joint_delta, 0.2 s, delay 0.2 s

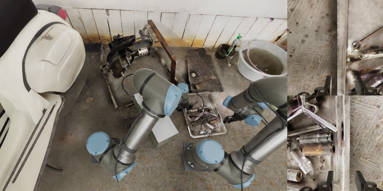R joints -124 -123 -127 -32 100 -47, 295 -580 72, -4 25 -97, 20 -95 -26, 37. L joints -128 -136 -105 -24 74 -49, 363 -261 67, -8 -28 -96, 21 -94 26, 40. Camera -161 48 1202, 49 2 -87, 7 -100 1

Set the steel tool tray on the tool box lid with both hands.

R501465506521499496499 L495477510515501495499
